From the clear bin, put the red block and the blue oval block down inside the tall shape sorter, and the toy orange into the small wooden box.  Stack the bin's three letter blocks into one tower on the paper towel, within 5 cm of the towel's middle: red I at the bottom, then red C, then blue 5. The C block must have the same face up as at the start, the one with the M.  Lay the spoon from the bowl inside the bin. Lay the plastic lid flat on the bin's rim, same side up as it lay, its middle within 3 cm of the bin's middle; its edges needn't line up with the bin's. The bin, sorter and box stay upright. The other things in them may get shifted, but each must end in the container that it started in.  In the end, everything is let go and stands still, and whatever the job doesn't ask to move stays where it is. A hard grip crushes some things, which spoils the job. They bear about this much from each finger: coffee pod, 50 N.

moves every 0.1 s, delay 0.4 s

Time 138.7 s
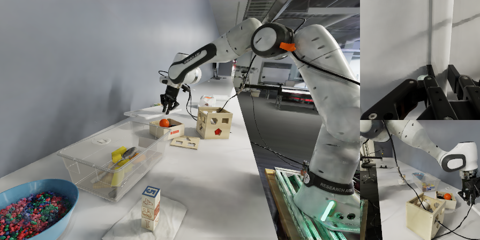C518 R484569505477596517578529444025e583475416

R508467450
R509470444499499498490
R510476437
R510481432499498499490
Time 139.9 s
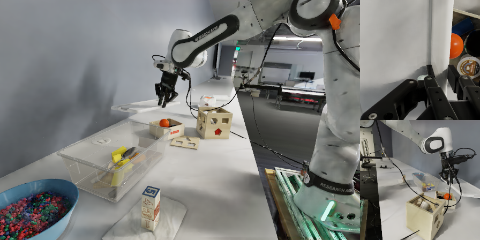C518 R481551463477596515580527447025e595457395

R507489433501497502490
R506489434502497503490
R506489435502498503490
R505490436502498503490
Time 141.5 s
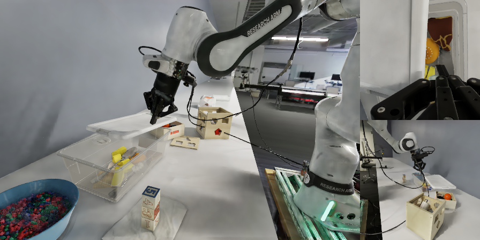C518 R481549392472595515584532457000e611448376

R497498501
R497498501
R497500509499499499540
R497502518498500499540
R497506532496501497537
R495510543495502496528
R494511545494503496519
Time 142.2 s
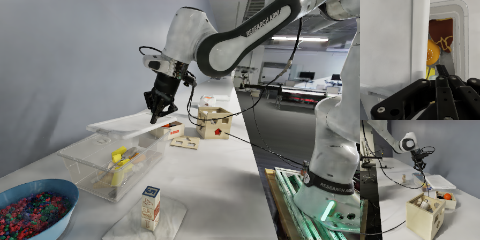C518 R481549393471595515584532457002e611448376

R493511542494503496511
R494509531494502496500
R494506522495501496500
R496503511496501497500
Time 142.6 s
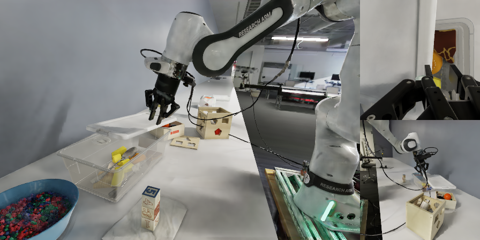C518 R482551401473595514585530456034e610448378

R497500504497501497500
R499499500497500497500
R500498499497500498500
R500498498497500498500
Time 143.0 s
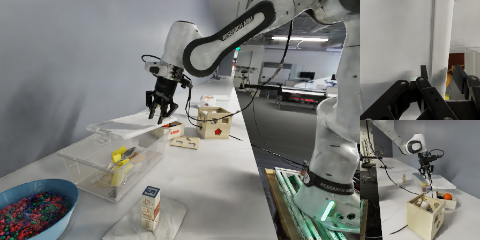C518 R480554412475596511584527454040e605450381

R500498499497501498500
R500498499
hold
hold
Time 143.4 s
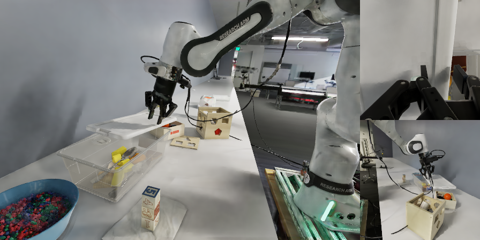C518 R480555413476596511585526453040e604450381

hold
hold
hold
hold
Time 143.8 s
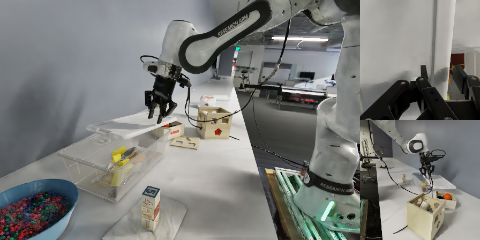C518 R480554412477597509585524452040e604450382

hold
hold
R500502500
R500505499
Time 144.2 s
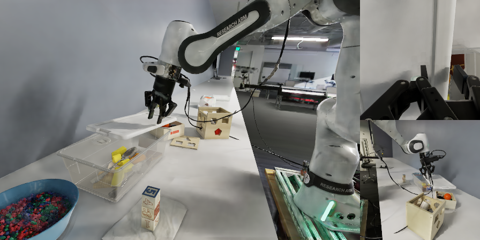C518 R480554412478597508585524452040e603451382

R500507499
R500509499
R500511499
R500510499501501501500
R499510499
R499510499
R499510499
R499509499
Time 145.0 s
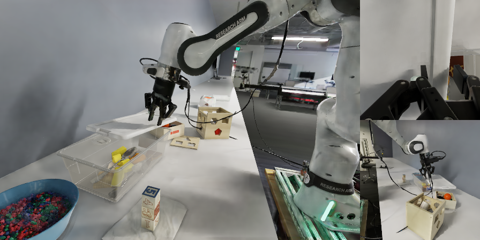C518 R480556412479597508585522452040e603451382

R500509499
R500508499
R500508499
R500507499
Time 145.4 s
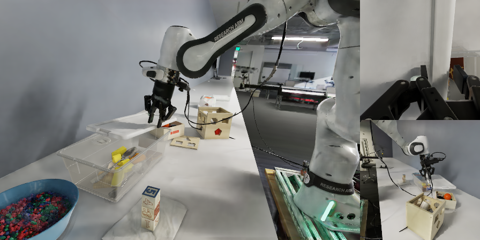C518 R480558412479598508585522452040e601451383

R501508500502501502500
R501509499
R502510499
R502512499
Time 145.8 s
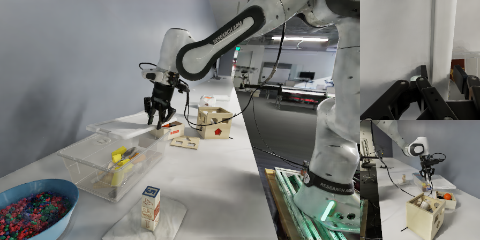C518 R480560412479598508585522452040e601452383

R500500500500500500500
hold
hold
hold
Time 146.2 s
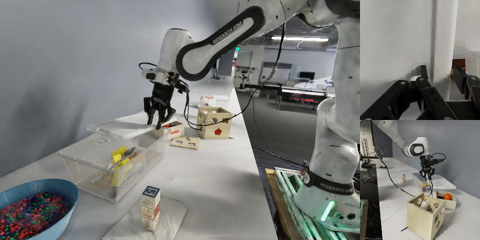C518 R479560412479597508585522452040e601452383

hold
R500502500501500501460
R501503499502500503460
R501504499502500503463
R503505499501500502472
R503506499501500502473
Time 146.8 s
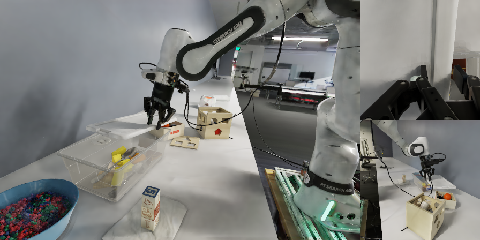C518 R479560412479597508585522452039e601452383

R503506499501500502473
R503506499
R503506499
R504506499
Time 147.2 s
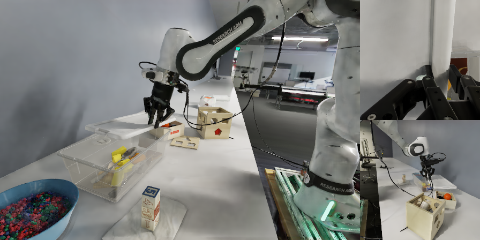C518 R479559412478597508585523452028e601452383

R504506499
R504506499
R504506499
R504506499
R504506499
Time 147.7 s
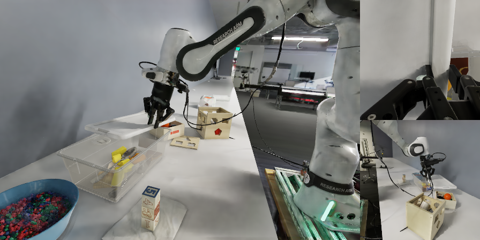C518 R478559412477597508584524452028e601452383

R502501499
R500497499502500502490
R500494499503500502490
R501492498504500503490
R501490497505500504490
R502489496505500504490
R504488495505501504490
R505488494505501504490
R505488487505501504490
R506489481504501503490
R507490471503500503490
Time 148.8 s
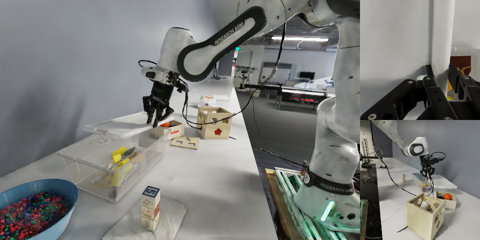C518 R477558412475596510585527454026e601451383

R507491464502499502490
R508492456502499502490
R509493451503499502490
R510493446503499502490
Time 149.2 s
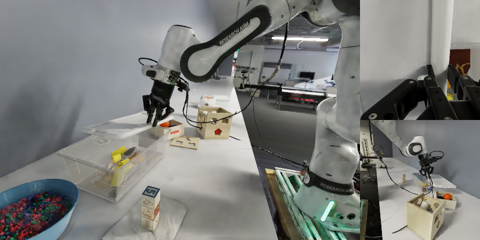C518 R478557409474596512584529455025e603451381

R511494444502498502490
R511494448502498502482
R511494454502499502490
R500500500500500500500
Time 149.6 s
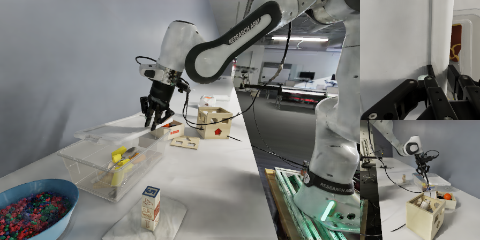C518 R478556396473596511585529457021e605450379

R500500500
R499500508
hold
R499499498
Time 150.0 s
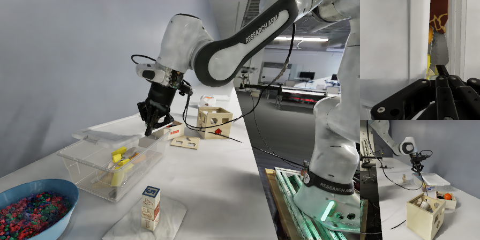C518 R479556380472595510587530460000e607449376

R499498498
R499498498
R499498498
R499498498
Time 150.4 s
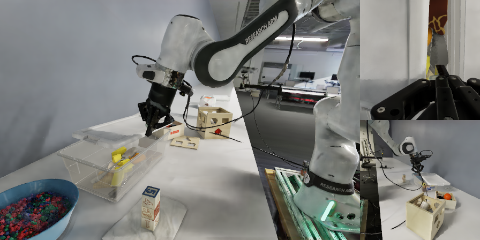C518 R479556381472596510586529459000e607449376

R499499499
hold
hold
hold
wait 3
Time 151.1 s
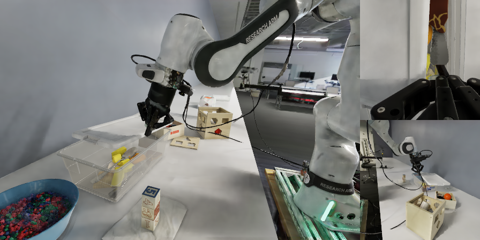C518 R479556381472595510587530460000e607449376

hold
R499492502499506500540
R498483505498512500540
R495474512496522500540
R494469518495529500540
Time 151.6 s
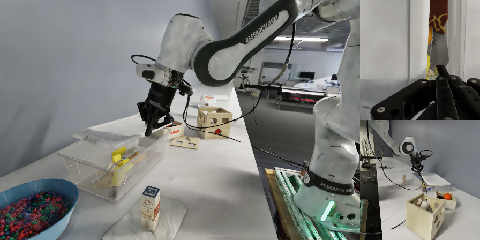C518 R479556381472596510587529459000e607449376

R489473532494537499540
R485479543493543499540
R479491556492548499540
R473502565491551499540
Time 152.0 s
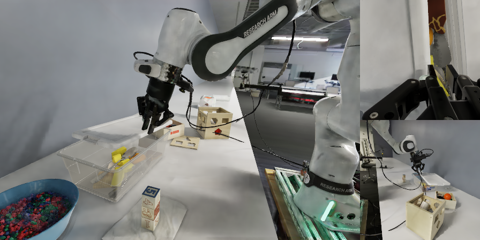C518 R478552383474596512580528447025e606449376

R469510571491552499532
R466513572490553498523
R465513570490553498514
R463512569490553499505
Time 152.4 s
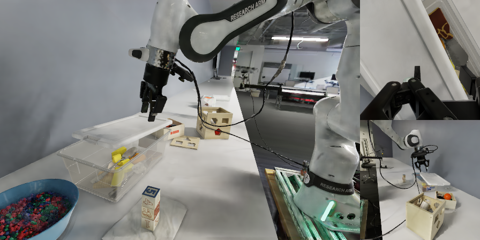C518 R476545395481597515550523416060e603451378

R463510569490553499500
R462510569490553499500
R463509568490551499500
R463509567491550500500
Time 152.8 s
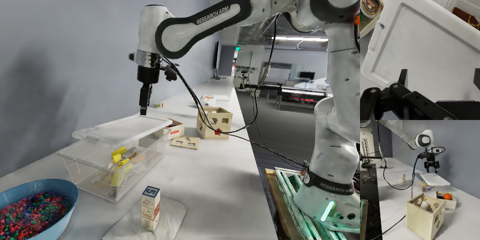C518 R469547416491599514499514401088e590457384

R466512558492544500500
R470514549493539500500
R475522536495526500500
R480527527497516501500
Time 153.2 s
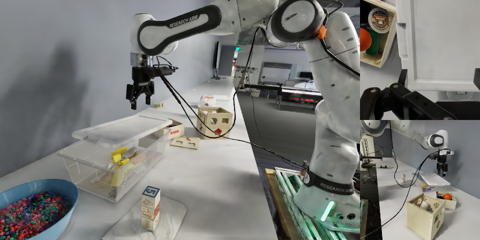C518 R462549436498600508448506415088e576469392

R485533518498509501500
R490535512499505501500
R494531508499503502500
R495527508500502502500
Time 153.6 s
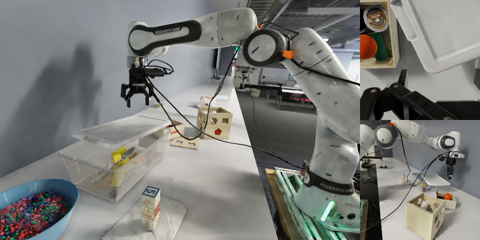C518 R455553449501600501422502438088e565485400

R496517508500502503500
R498510507500502503500
R499505506500502502500
R500502506
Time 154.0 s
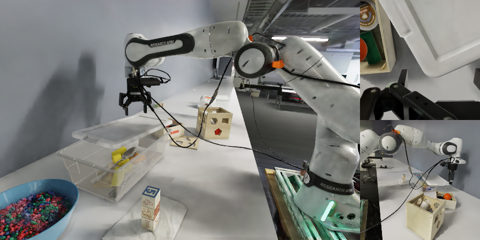C518 R453563450502600501419502441088e561492402

R500502506
R500502506
R500502505
R501502504
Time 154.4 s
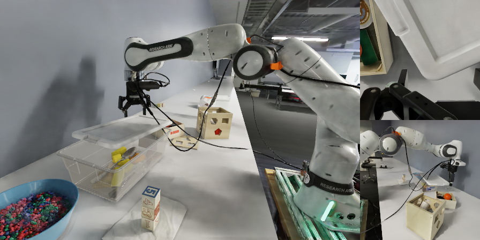C518 R452566451502600501419502442088e561493402

R502502503
R502500501
R501499499
R501498498
R501498498
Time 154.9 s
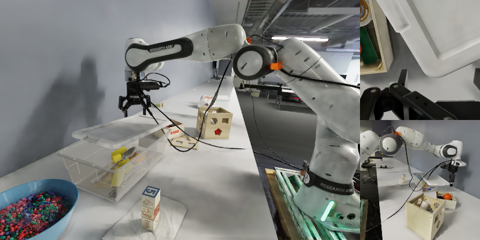C518 R452567452501600501418501443088e561493403

R501498498
R501498498
R500498498
R500499498
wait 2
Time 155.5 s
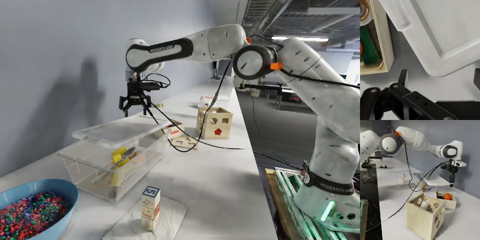C518 R452567453500600501418501443088e561493403

hold
hold
hold
hold
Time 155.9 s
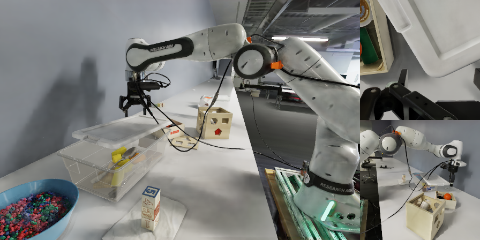C518 R452567452500600500418501443088e561493403

R501500496
R501500491
R501500487
R502499485500499501500
R502499485
R504499485
R504499485
R504499485
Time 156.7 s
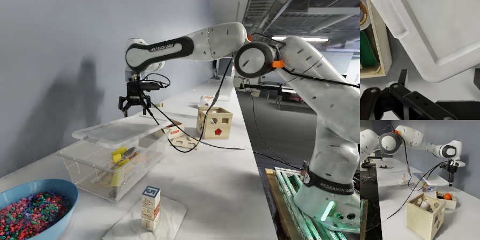C518 R452567450500600500418500442088e562491402

R504500485
R503500486500501500500
R503500490
R502500495
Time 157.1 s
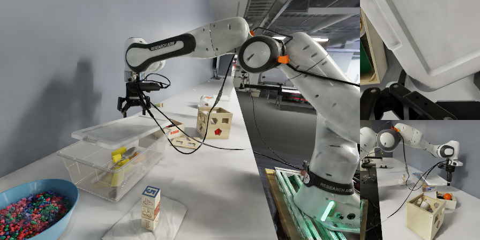C518 R453567445500600500419500441088e563488400

hold
hold
hold
hold
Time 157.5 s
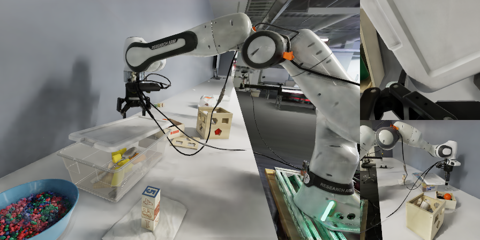C518 R453567441500600500419500441088e564485398

hold
hold
hold
hold
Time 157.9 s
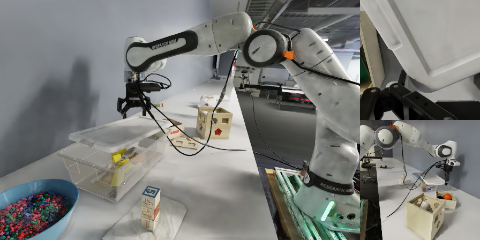C518 R454567441500600499419500441088e564484398

R499499496501498500500
R497500492501497500500
R496500487501496499500
R496500485501495499500
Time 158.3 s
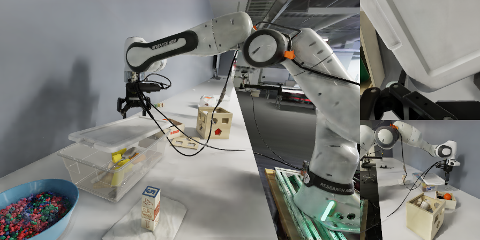C518 R454567441500600500419500442088e564484398

R497500486501495499500
R497500487501494499500
R499500493501495499500
R501500497501496499500
R502500501501497499500
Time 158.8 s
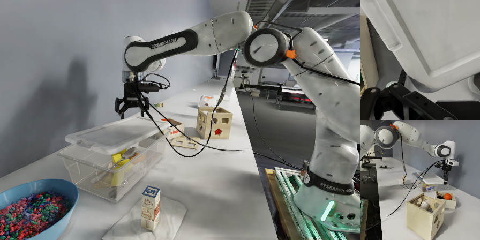C518 R452567437499600499420499440088e564484396

R503500503501497499500
R502500503501497499500
R502500503501497499500
R502500503
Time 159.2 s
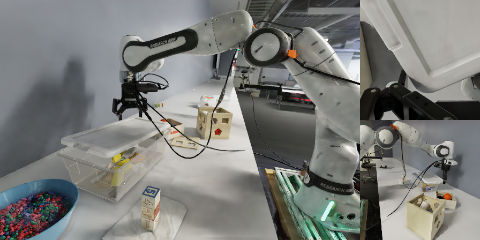C518 R451567434499600499421499438088e564484395

R502500502
R502500501
hold
hold
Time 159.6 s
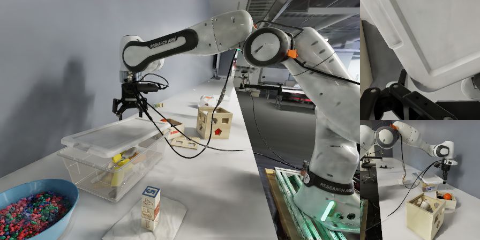C518 R451567434500600500422499437088e564484395

hold
R502500496
R502500492
R503500489500499500500
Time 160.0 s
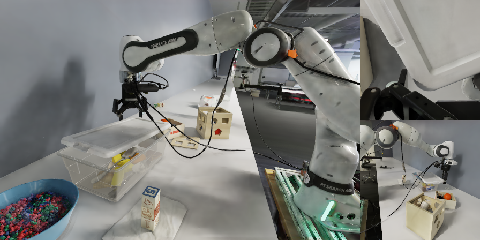C518 R451567435500600500423500436088e564484395

R502499485
R502499484
R500499484
R500500485501499501500
R499500486
R498500490
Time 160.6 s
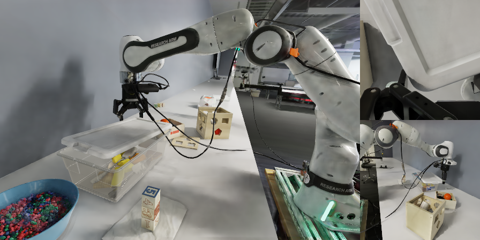C518 R453567432501600500424500436088e565482395

R497500493
R498501496
R497501497
R497501497
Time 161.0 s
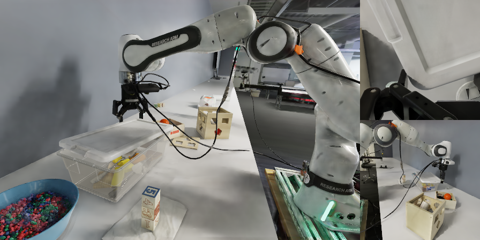C518 R453567428501600500425501434088e566480393

R497501498
R498500498
R498500499
hold
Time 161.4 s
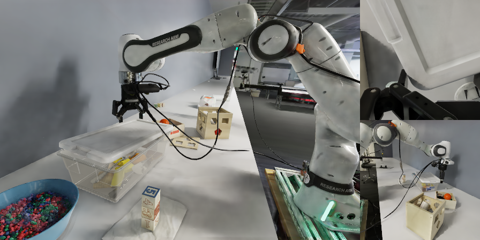C518 R454567428501600500425501434088e566480393

hold
hold
hold
R496500504500494500500
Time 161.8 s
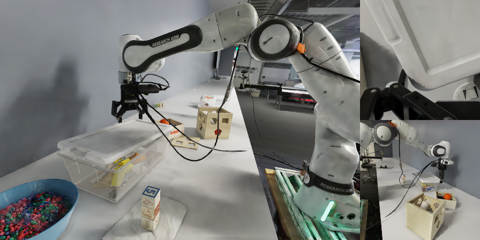C518 R453567427500600500424500434088e566479392

R493499506500489501500
R488499509501483501500
R484499511500479502500
R480500512500476502500
R478503513500475502500
R475505508500477502500
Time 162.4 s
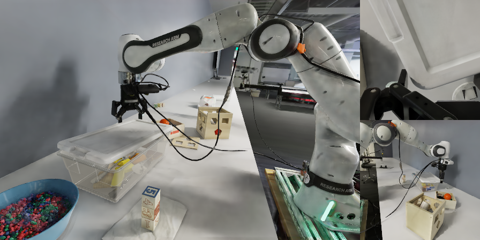C518 R453567427500600501427501431088e566480392

R474506501500480502500
R467505479501486503500
R462504459502491504500
R455503440503494506500
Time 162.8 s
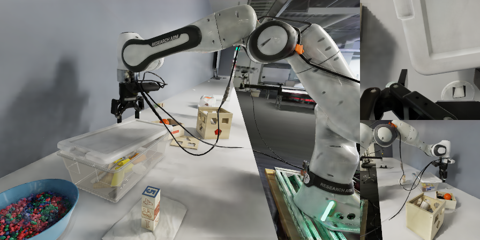C518 R450565429498600502443501418088e565481393

R451503429504497507500
R451504426504499508500
R452505429504500508500
R457505441504500507500
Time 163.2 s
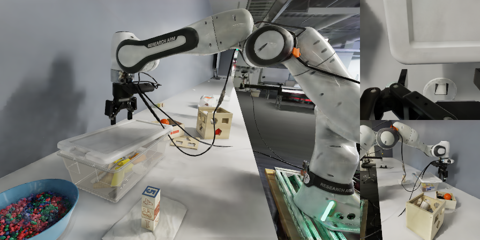C518 R443565422494600503454500411088e563484391

R460505452504500506500
R469505467503500504500
R477505477502500504500
R486506487502499502500
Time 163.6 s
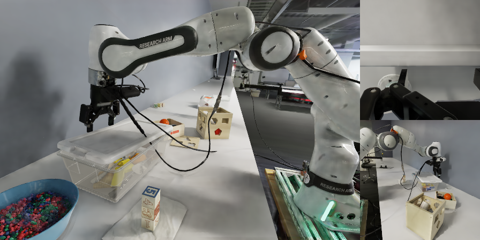C518 R431565397487599506456499410088e559487383

R493505492501498501500
R497504495
R500504495501497500500
R504504494501497499500
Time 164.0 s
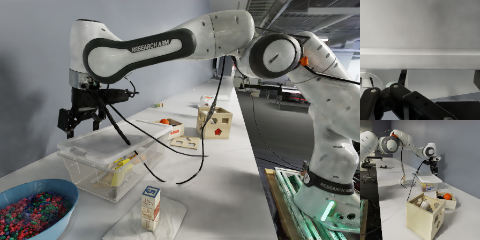C518 R425565384482598508457499410088e556491377

R508505493500496499500
R511503492500496498500
R513502492500495498500
R511501495500495498500
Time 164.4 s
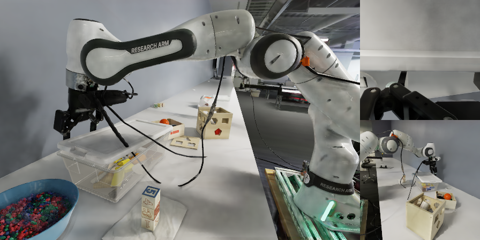C518 R424565381481598508458499409088e556491376

R509501497500496498500
R506501500500497499500
R505502501500497499500
R504502501
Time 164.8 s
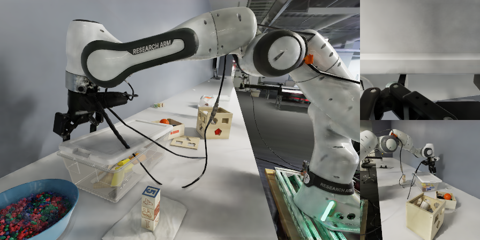C518 R425566378481598508460499408088e557490375

R504502501
R503502501
R501501501
hold
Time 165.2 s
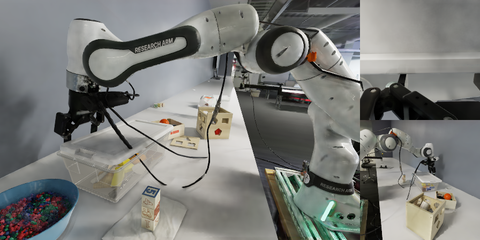C518 R427566378482598507461500408088e558488375

hold
hold
hold
hold
